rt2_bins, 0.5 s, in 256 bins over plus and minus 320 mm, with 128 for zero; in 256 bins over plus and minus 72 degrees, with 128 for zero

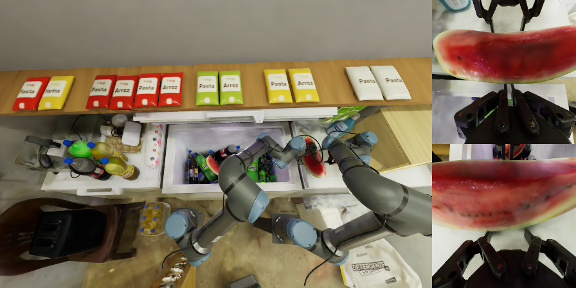R 459 -588 529, -4 27 -96, 99 13 0, 80. L 438 -424 542, 5 -42 -91, -99 -12 0, 10. Camera 64 91 1627, 38 4 -92, 6 -100 -2

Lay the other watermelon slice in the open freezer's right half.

0 127 131 128 128 128 128 23 128 127 128 128 128 128 228
